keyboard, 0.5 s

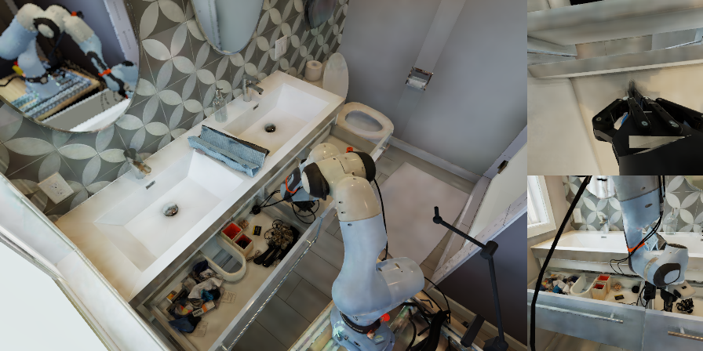R 200 1286 873, 3 100 0, -72 2 70, 10. Camera 1043, 0 76 65, 100 0 0

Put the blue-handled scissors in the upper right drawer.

> w1 x10
